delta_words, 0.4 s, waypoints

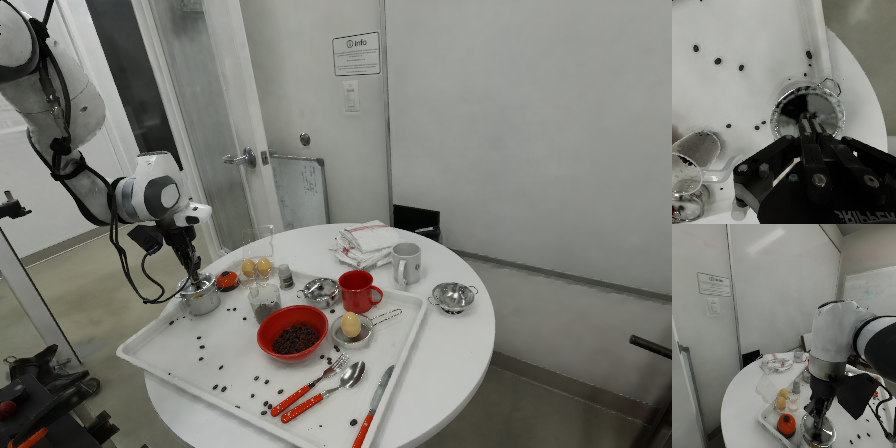R -443 497 777, -2 100 1, -71 -2 71, 3. Camera 610, -5 44 90, 99 11 0

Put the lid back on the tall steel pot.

R down 7 away 4 tipnear 1 cw 2 tipright 1 close 3
